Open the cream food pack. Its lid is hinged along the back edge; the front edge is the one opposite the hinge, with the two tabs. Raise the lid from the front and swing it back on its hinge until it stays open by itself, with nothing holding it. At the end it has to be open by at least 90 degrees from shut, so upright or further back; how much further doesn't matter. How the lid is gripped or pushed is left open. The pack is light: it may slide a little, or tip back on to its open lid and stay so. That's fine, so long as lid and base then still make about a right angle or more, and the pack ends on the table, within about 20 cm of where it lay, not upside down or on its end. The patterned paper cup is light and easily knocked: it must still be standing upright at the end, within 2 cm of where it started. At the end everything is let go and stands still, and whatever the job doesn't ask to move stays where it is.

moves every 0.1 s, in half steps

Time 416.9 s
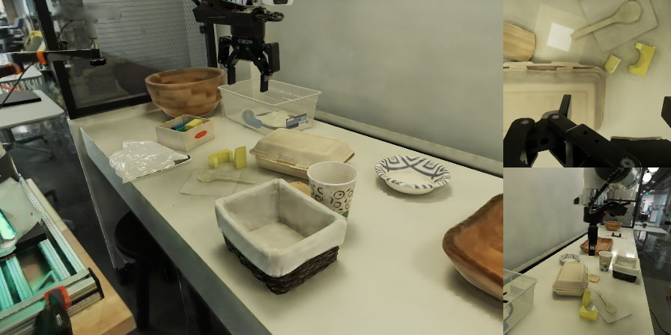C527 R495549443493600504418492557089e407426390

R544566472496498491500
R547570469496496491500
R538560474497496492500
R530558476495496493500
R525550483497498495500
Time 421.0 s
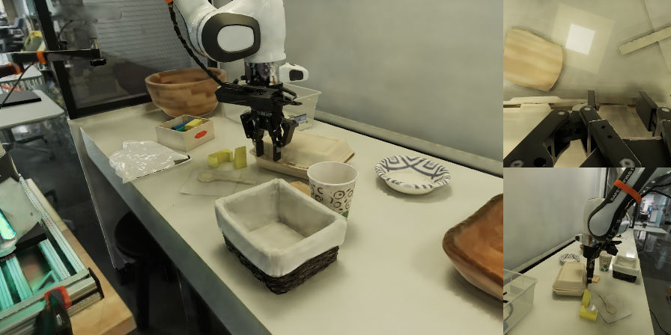C527 R506586435500600499419500559046e426440403

R506510505
R505504507
R505500507
R505500507
R503500505
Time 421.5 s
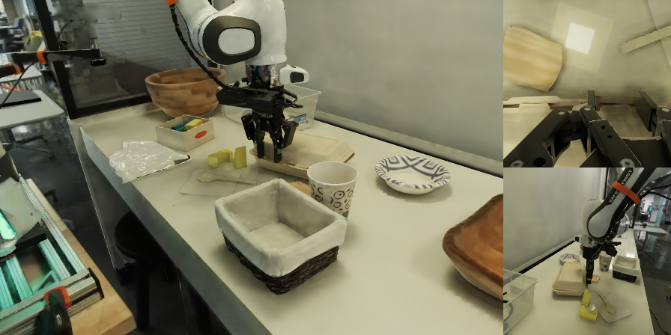C527 R506586435500600500419500559046e427441403

hold
hold
hold
hold
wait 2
R497498500500500500460
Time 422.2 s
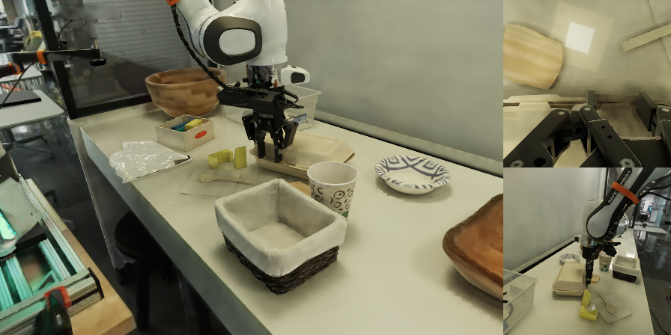C527 R506587436500600500419500559045e427441403

R497498500500500500460
R497498500500500500460
R499498498500500500467
R499498498500500500471
R499498498500500500471
